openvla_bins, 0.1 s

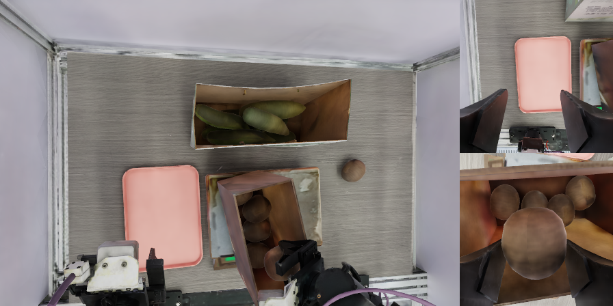R 112 223 575, -65 -3 76, -15 -98 -16, 65. L -162 165 453, -12 -67 73, 99 0 17, 65. Camera 852, 17 1 -99

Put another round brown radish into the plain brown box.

127 128 131 127 129 128 74 128 128 128 128 128 128 189
